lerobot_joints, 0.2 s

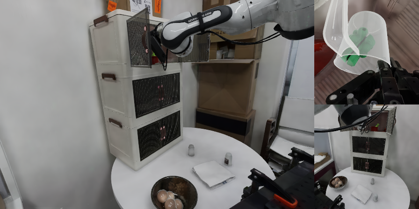R joints -42 63 69 -90 -42 181 26, 849 188 667, 76 58 -30, -27 70 67, 6. Camera 22 472 612, 86 -43 -29, -46 -88 -5
{"j1.pos": -41.6, "j2.pos": 63.3, "j3.pos": 69.1, "j4.pos": -89.9, "j5.pos": -42.0, "j6.pos": 181.1, "j7.pos": 25.5, "grip.pos": 7}

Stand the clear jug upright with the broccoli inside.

{"j1.pos": -41.2, "j2.pos": 63.0, "j3.pos": 68.8, "j4.pos": -89.8, "j5.pos": -41.9, "j6.pos": 181.3, "j7.pos": 25.9, "grip.pos": 0}
